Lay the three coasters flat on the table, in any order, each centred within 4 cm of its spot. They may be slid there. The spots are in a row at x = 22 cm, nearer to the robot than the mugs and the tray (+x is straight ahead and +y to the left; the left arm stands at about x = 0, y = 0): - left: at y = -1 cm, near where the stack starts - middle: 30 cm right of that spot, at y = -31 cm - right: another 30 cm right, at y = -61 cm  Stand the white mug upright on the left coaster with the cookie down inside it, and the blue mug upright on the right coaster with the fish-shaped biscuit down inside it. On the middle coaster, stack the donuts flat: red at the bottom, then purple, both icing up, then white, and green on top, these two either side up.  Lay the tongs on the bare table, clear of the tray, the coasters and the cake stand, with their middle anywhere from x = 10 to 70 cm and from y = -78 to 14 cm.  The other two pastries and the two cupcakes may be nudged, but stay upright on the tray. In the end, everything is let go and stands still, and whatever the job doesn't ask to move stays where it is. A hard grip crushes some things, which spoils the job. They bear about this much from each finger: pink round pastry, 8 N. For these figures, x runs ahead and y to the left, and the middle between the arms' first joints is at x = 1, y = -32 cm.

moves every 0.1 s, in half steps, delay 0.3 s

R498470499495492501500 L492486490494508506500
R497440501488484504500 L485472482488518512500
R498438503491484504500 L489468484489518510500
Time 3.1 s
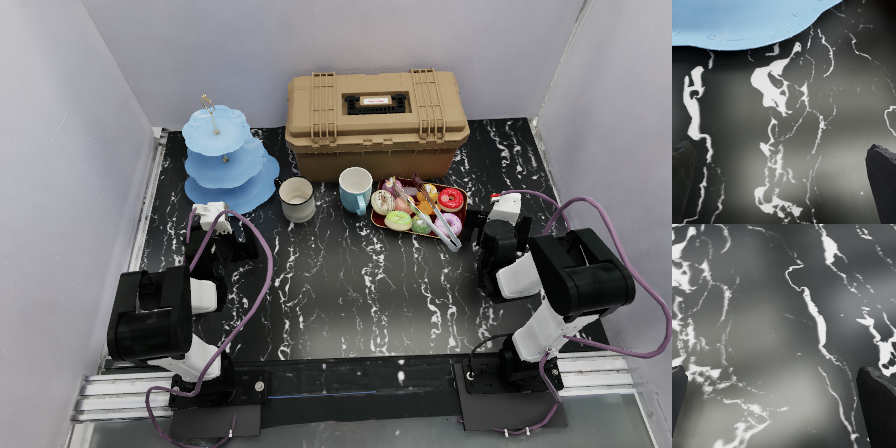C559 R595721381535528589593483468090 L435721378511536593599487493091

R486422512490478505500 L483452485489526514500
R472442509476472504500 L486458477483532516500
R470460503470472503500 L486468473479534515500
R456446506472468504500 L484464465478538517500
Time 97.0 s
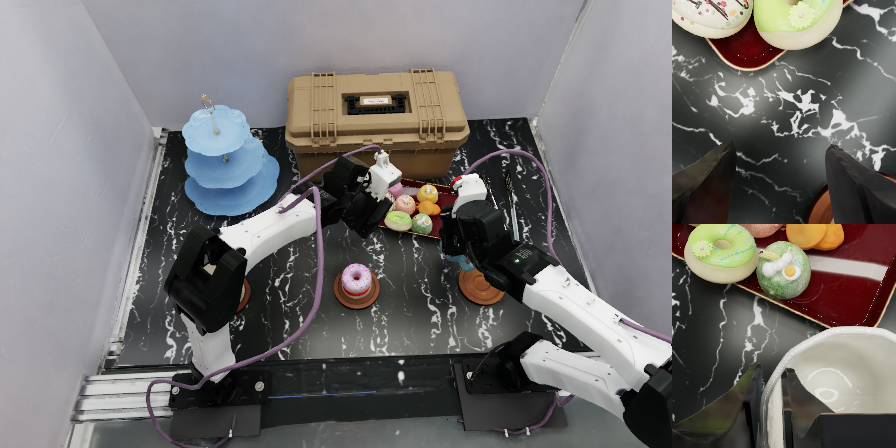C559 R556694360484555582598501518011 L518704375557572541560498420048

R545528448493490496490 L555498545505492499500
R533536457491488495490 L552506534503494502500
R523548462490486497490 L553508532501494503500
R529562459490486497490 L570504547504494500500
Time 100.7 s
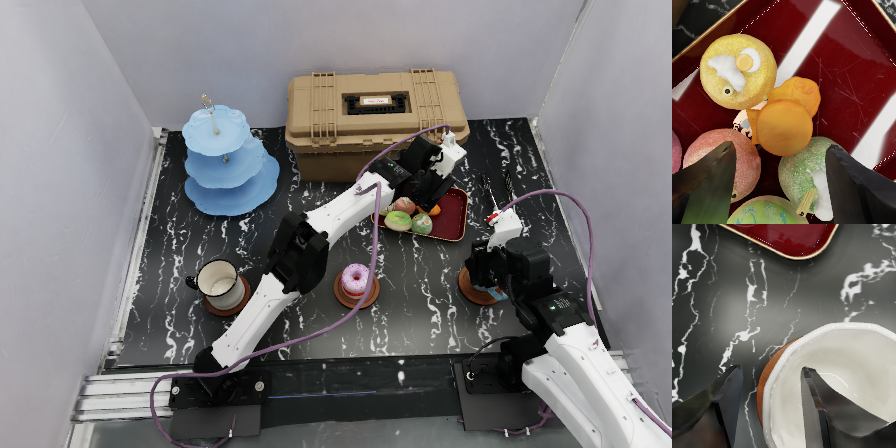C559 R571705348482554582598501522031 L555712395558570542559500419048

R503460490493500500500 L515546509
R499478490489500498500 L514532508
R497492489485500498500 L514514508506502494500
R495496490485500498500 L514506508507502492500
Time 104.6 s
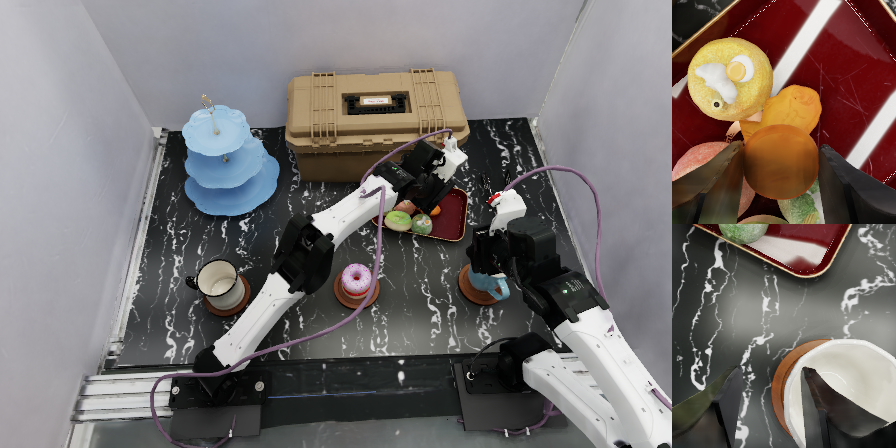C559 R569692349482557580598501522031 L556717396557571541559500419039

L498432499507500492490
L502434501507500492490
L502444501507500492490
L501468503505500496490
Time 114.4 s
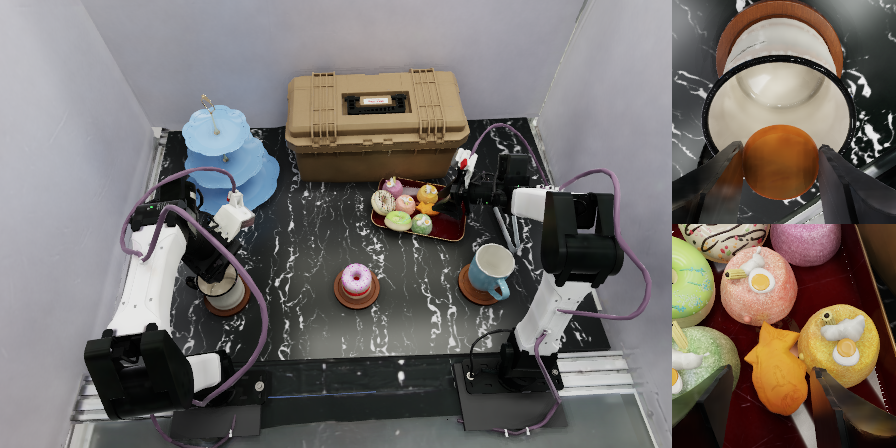C559 R558717396416537540543501590041 L432700343522595522573499431039

L497520501
R501498503 L497540501
R501516503 L497556498
R500530504502498501500 L500556496
R500542504 L499546502
R500552500 L500536504
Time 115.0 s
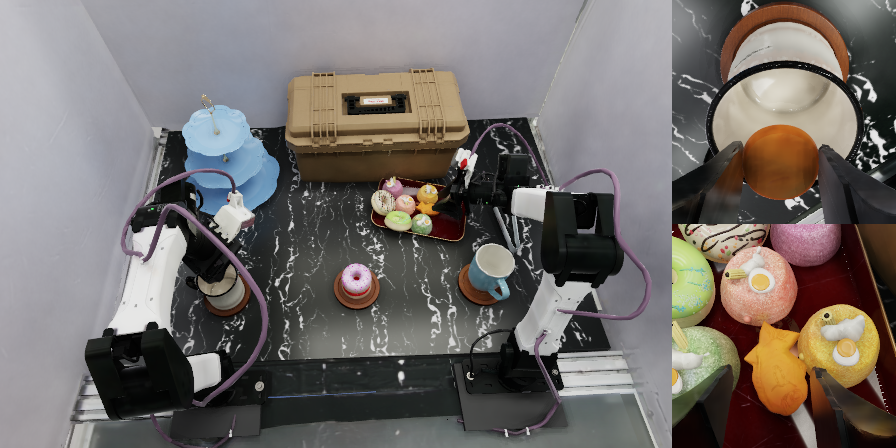C559 R558717396416537540543501590041 L431703343522595523573500431039

R499550495 L500532504
R498540492 L500530500
R497538489 L500528500
R498540487 L499526497
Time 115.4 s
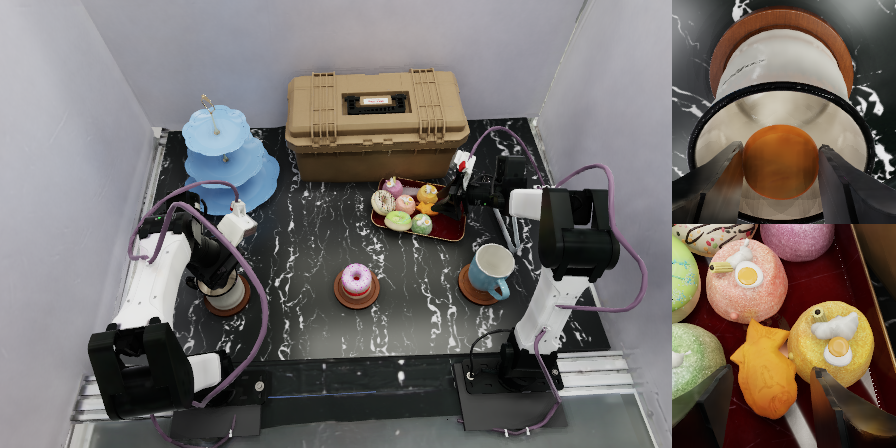C559 R558720398416537540543499590041 L431709343522595523573500431039

R497546482493498500500 L500526496
R498548480492498502500 L500526496
R496542479492498502500 L501522494
R496536479492498502500 L501518494
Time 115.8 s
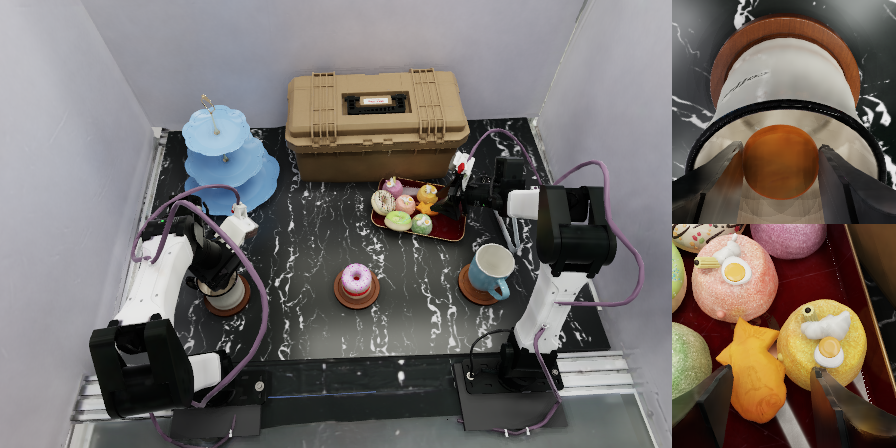C559 R558722399416536541543497590041 L431712343522595524573501431039

R496530479492498502500 L501514494
R497530477492498502500 L500512493
R497530477492498502500 L501510491
R497530477492498502500 L501510491
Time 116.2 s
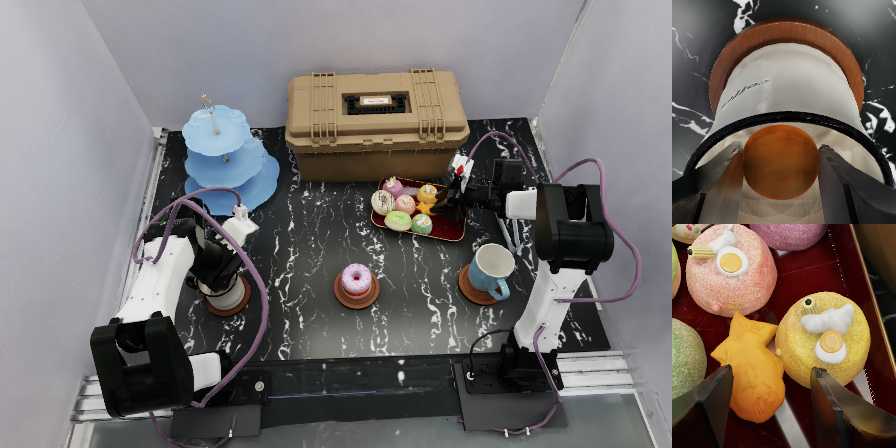C559 R558724399416536541543497590041 L431714344522595524573501431039

R498528480490498501500 L501510491
R498528480489500503500 L501506494
R498526480487500502500 L499504497
R500526481487502499500
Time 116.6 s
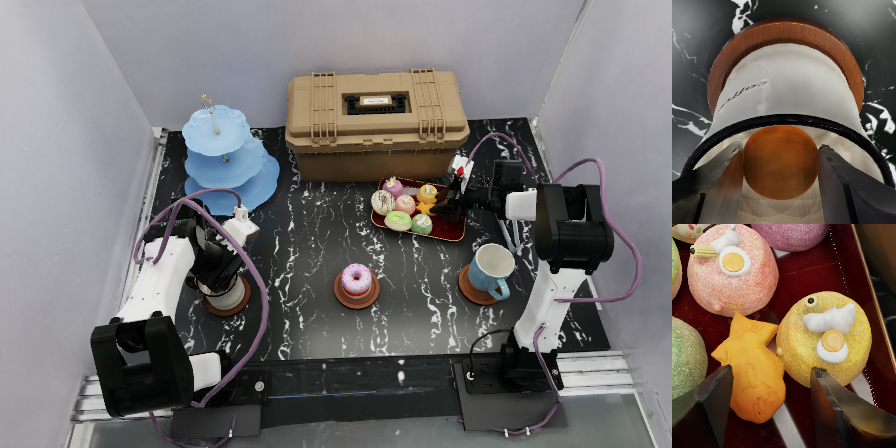C559 R558724399416535541542495591041 L431714343522595524573500431039

R501526482485502498500
R501526482485502498500
R502510492485502498500
R501494503487504499500
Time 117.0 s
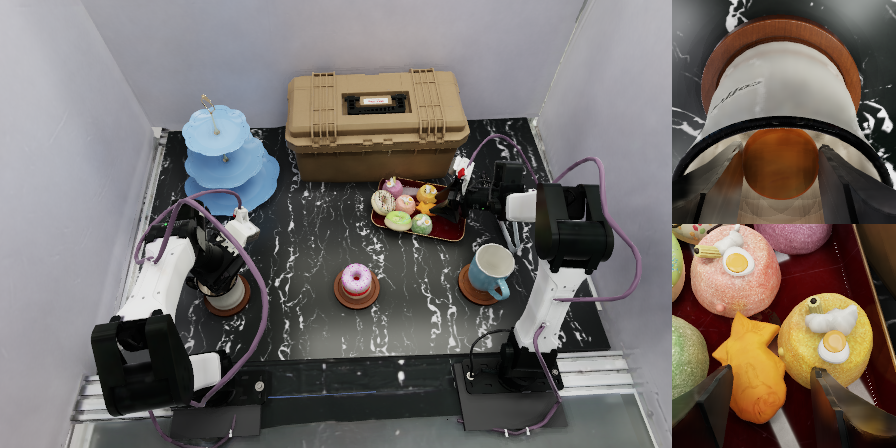C559 R558724399415534540541495591041 L431715343522595523573500431039

R501494505488504497500
R503494507490504497500
R504494509495504497500
R501482517
R502468524510502499500
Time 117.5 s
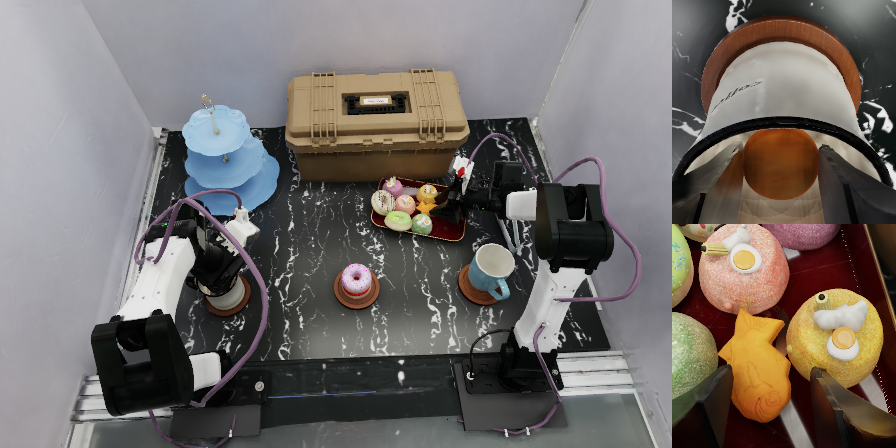C559 R558725397415536538541500591041 L431715343522595523573500431039

R501464526512500500500
R501464526514500499500
R500466523512500500500
R500474516509500501500
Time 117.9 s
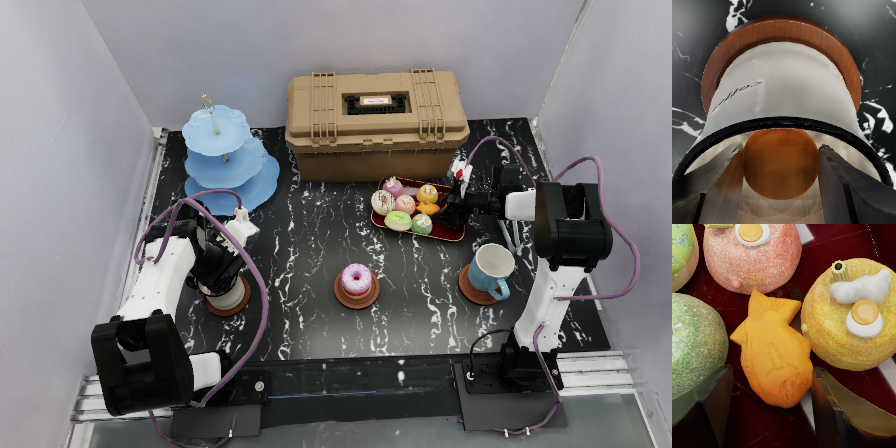C559 R559728396416539537542505590041 L431715343522595523573500431039

R500478512507500500500
R499480509507500500500
R499484506507500500500
R500486504
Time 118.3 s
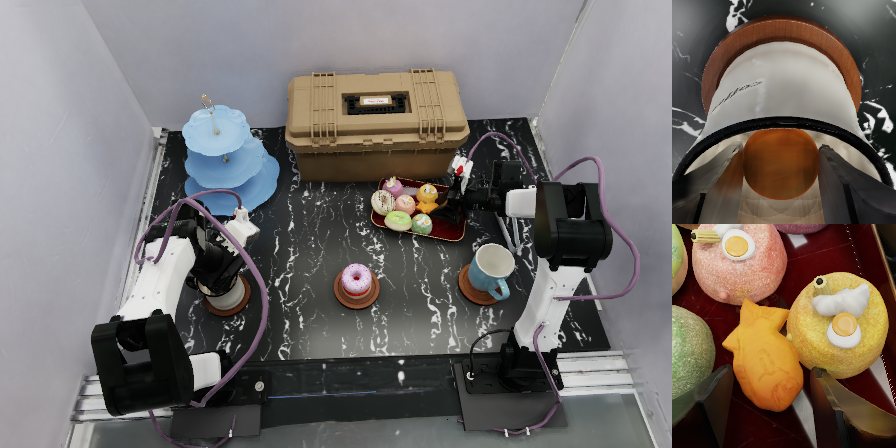C559 R559726398416538538542503591041 L431715343522595523573500431039

R498490503
R499496502
hold
hold
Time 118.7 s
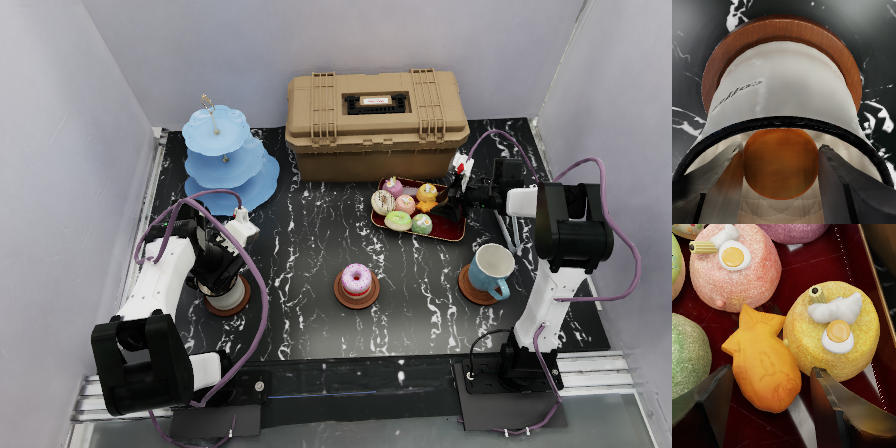C559 R559724399416537539543501590041 L431715343522595523573500431039

R499502497
R499504497
R500504496
R500504496
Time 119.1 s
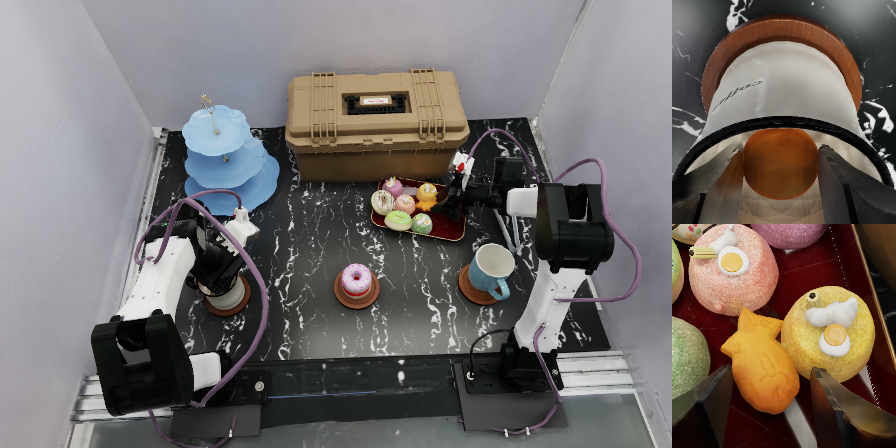C559 R559723399416537540543500590042 L431715343522595523573500431039

R500504496
R500504496
R500504496
R500504496
R500504496
R499504497
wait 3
L500500500502500501514
L500500500502500501507
L500500500502500501505
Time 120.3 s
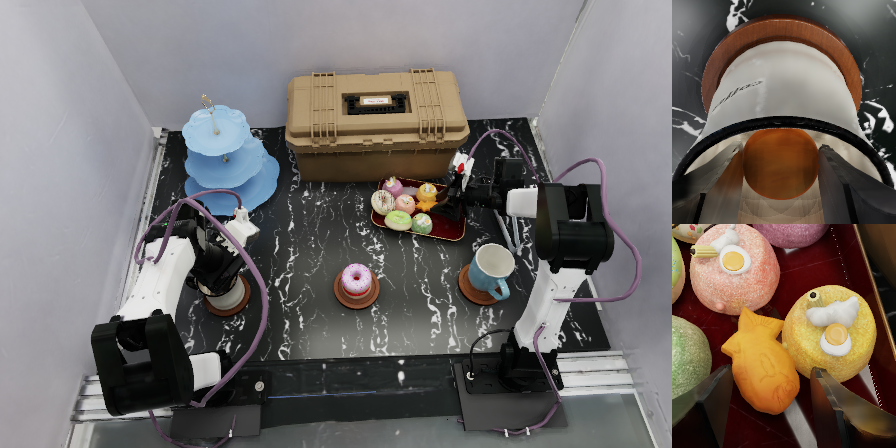C559 R559724399416537540543500590042 L431715343522595523573500431039

hold
hold
hold
hold
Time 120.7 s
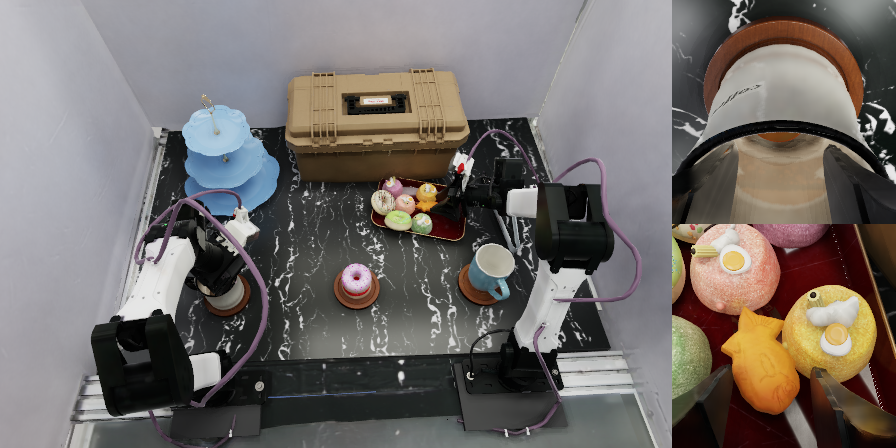C559 R559724399416537540543500590042 L431715343522595523573500431046

hold
R500500493 L501498498499500502486
R498498487 L501498498499500502486
R500498488 L501468498500500500490
R500494496 L501436498
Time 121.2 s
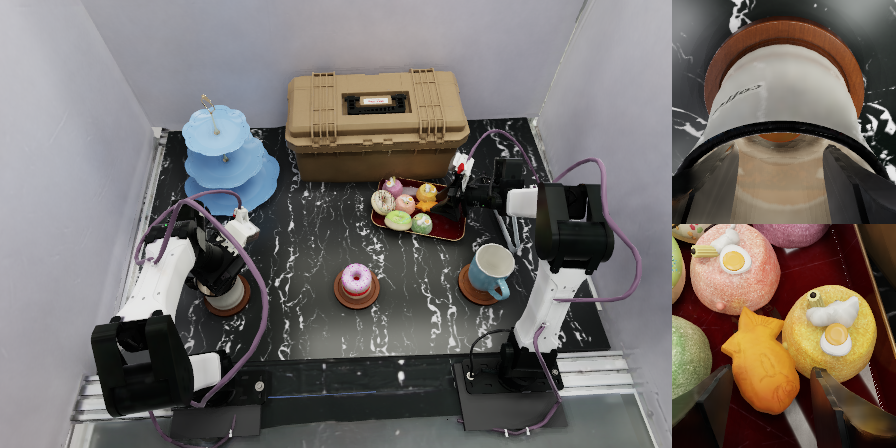C559 R559724399416537540543500590042 L431715343521595523573501431044

R501492503 L503434499
R500500500500500500500 L500500500500500500500
L500500500500500500500
L500510496
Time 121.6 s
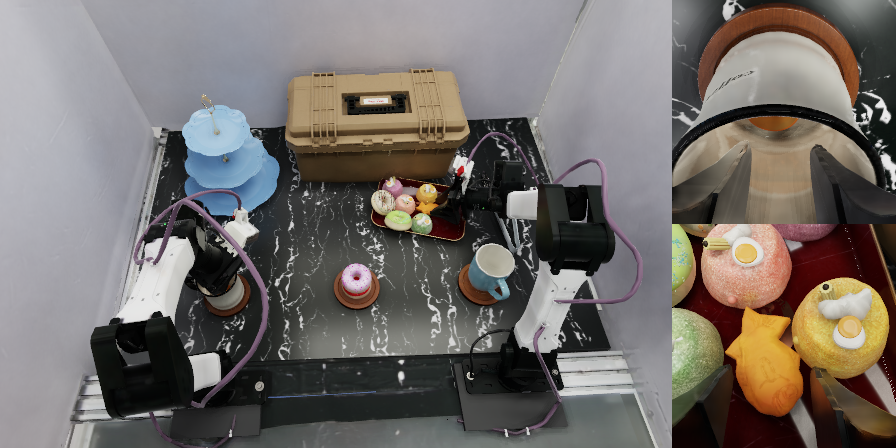C559 R559724397416537539543501590042 L431713342520595522573500431032

L499490509
L500488512
L500488512
R500496500 L502496520504500498500
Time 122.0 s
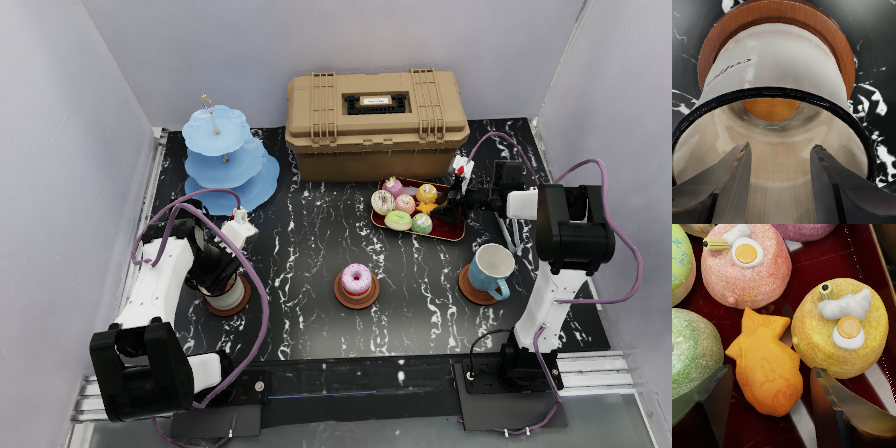C559 R559724397416537539543501590042 L431712341520596521573500432032

R502494501 L507506527507500497500
R502494501 L505476526507500497500
R502494501 L504444524507500497500
R502494501 L503440518505500496500
R502500501 L504428512
R502504501 L505434499
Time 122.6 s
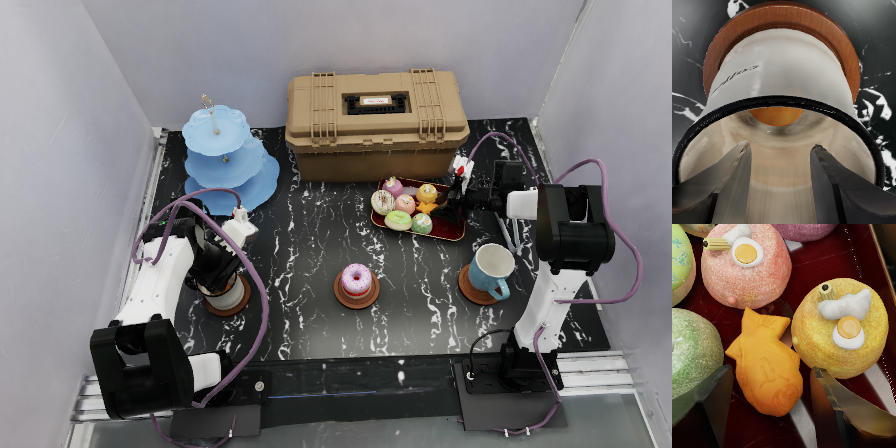C559 R559724397416537539543501590042 L430712342520596522573501432032

R500508500 L509434494
R499510502 L509438496
R502512501 L509450494
R502516501 L509460494496500495500
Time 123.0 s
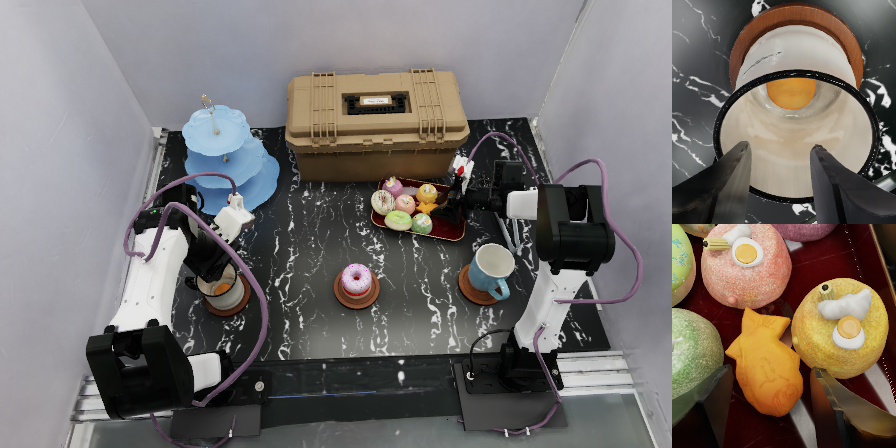C559 R559724397416537539543501590042 L430703345519595525573503432032

R500518500 L508466495
R500520500 L508470498
R500522500 L507472500
R501524498 L506472501
